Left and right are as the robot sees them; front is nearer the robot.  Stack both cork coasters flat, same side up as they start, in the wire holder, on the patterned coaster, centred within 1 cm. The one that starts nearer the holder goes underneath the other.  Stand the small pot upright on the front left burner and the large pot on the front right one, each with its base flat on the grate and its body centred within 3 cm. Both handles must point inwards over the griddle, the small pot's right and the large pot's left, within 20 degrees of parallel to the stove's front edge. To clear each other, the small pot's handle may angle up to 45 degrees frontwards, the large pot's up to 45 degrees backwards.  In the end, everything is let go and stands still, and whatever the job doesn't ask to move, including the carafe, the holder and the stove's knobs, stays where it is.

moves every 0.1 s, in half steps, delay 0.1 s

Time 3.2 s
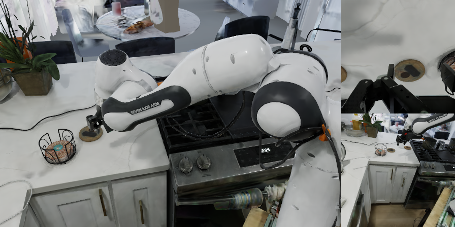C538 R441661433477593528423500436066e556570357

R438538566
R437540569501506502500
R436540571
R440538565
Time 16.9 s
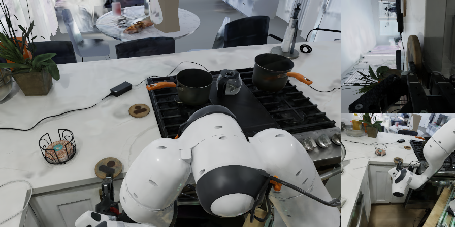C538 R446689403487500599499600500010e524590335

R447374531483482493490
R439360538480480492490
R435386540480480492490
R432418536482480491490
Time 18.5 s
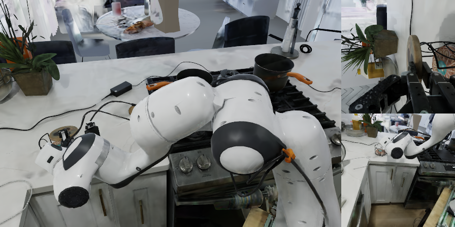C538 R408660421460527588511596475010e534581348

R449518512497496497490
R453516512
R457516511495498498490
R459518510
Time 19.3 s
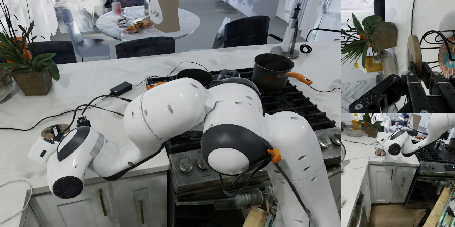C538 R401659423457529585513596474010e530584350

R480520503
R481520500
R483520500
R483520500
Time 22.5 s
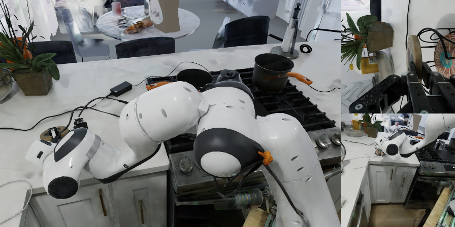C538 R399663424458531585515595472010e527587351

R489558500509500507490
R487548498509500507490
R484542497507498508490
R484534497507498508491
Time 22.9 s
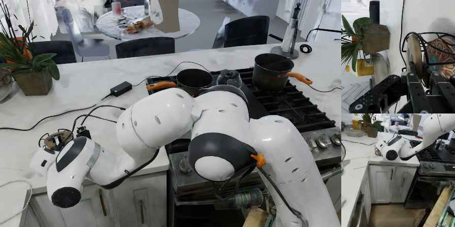C538 R400671424460529587515596475010e525589351

R483528500508498510490
R485526501508498510490
R485526501507498508490
R485524501507498508491
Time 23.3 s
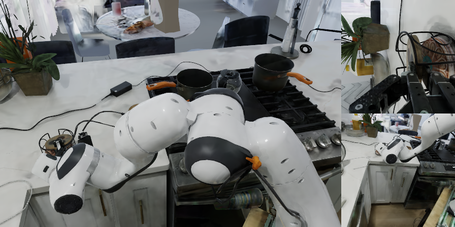C538 R400674424459527587513596477010e523591351

R485522499507498508490
R485522499507498508490
R485518499505498507490
R485512499505498507491
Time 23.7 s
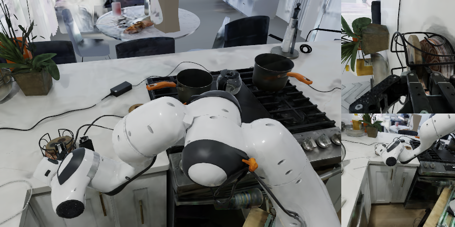C538 R400677424459525588513597478010e522592351

R484506502505498507490
R484504502505498507491
R484504502505498507490
R484504502505498507490
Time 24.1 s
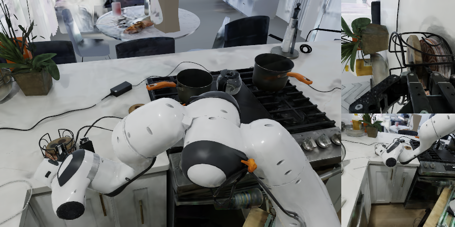C538 R400678424459525588512597478010e521593350

R485504501504498505490
R486504503
R488500502
R491498503
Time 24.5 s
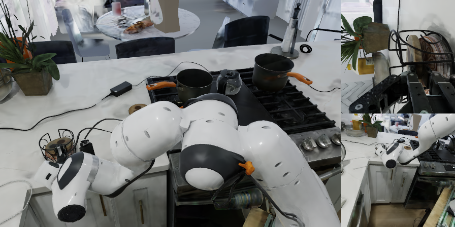C538 R399679424458523588510597480010e520594350

R494498502
hold
hold
hold
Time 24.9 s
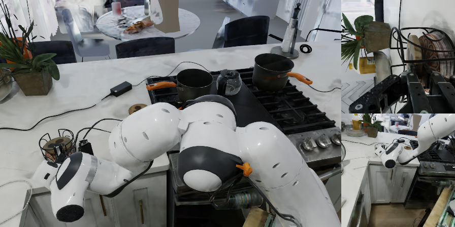C538 R398678424458522588510598480010e519595350

hold
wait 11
R504502499497500499514
R504500499497500499509
R504500499497500499508
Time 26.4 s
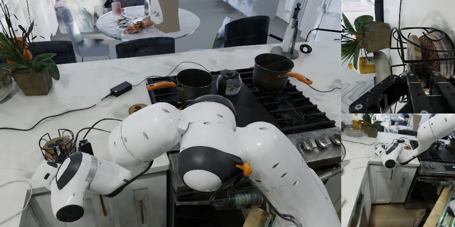C538 R398678424458522588510598480014e519595350

hold
R506500492
R510500486
R516500473
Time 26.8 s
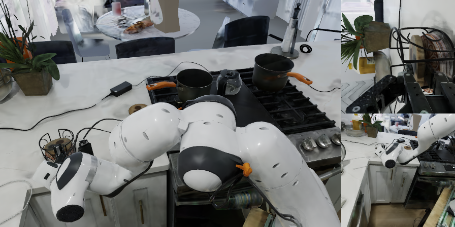C538 R398679424458522588510598480018e520595350

R522496460
R531474449
R541452441496502499500
R554414454485504495500
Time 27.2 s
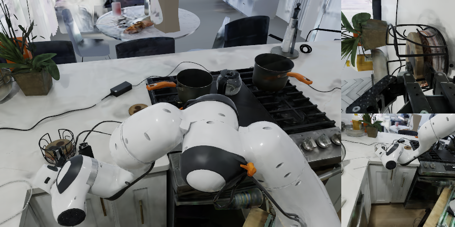C538 R399679419456524587511597479018e522592348

R565380469477504489500
R571356486469502483500
R576348494462500482500
R570370499465500485500
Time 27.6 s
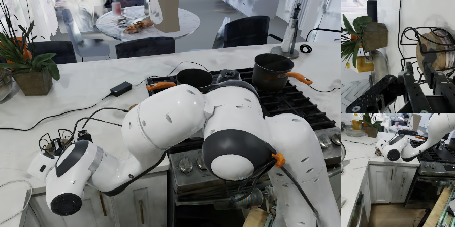C538 R405664415460535585516594469018e532582347

R561400498470498487500
R542448494480498490500
R526486491489498493500
R514508493494500496500
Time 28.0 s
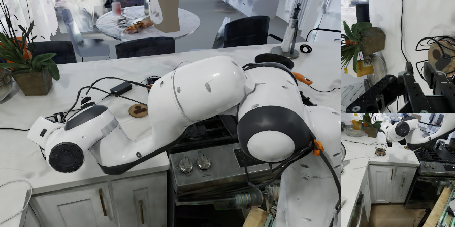C538 R412646416461547579520588457018e545573348

R509516495494500496500
R506512498
R504506501
hold
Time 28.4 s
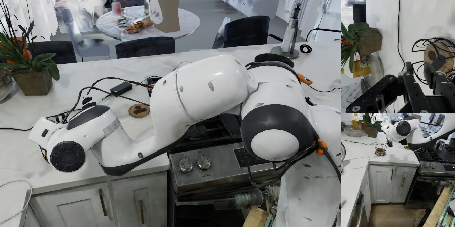C538 R413648415462549578522587456018e546573348

hold
hold
hold
hold
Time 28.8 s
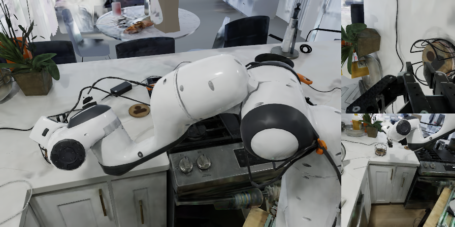C538 R413648415462550578523586455018e546573348

hold
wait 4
R502496512499506504500e497502503
R511482549495524515500e493504511
R528462605487548528500e486510522
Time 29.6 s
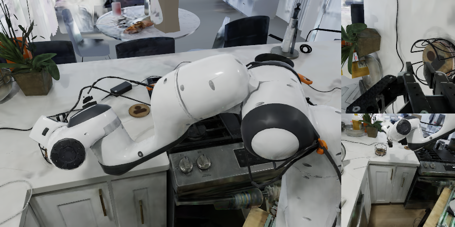C538 R414648416463551578522586454018e547573349

R551442664480578545500e481516536
R578430710472604561500e472524552
R604434735468624573500e467534569
R631448740465640582500e462542585
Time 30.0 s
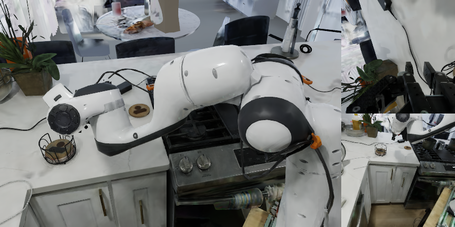C538 R425639439482555582484580443018e547573354

R652464728461650588500e465550599
R669480704459656589500e471554610
R673492673456656587500e482558617
R667498638456652581500e492560617
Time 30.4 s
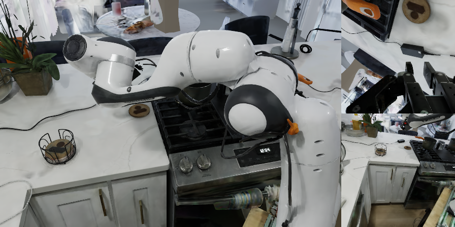C538 R452630473513571569418547467018e547577365

R652500606456642575500e502560614
R631500577457628566500e508560607
R603500553460608556500e510556594
R575500533467586544500e508550578
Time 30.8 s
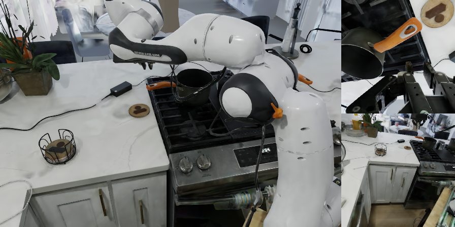C538 R479627489519590538404510524018e551581379

R542506517476562529500e502542559
R515512505484538516500e493534541
R497518497489524506500
R491520493492516501500
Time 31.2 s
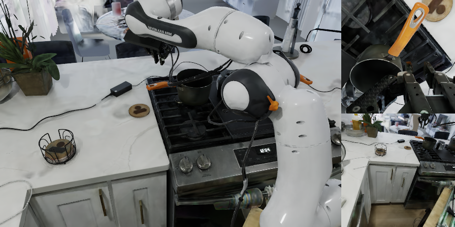C538 R488625494512596524413499549018e554584386

R491520493493512498500
R496518495495512498500
R499518496495512498500
R497514499497510499500
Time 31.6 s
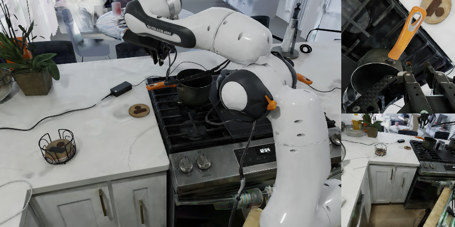C538 R487626493512597521414499551018e553586387

R497510499
R498504501
hold
R504496501
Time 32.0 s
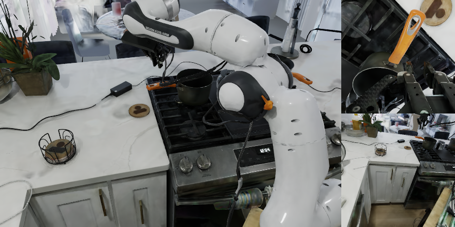C538 R486628493512597520416500554018e552587388

R504496501
R506498500
R506500500
R506500500
R504500501
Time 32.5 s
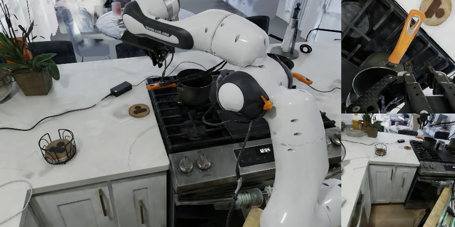C538 R486628493512597520416500555018e551587388

hold
hold
hold
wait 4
R507510502504504494540
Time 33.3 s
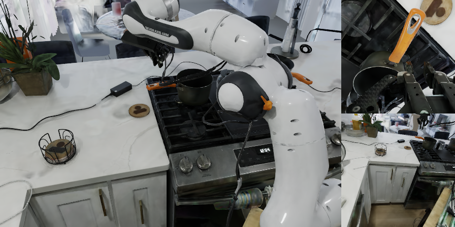C538 R487628493513597520416500555018e551587388

R512522504509508490540
R520544510519518483540
R526560514528526477537
R531572515532530472529
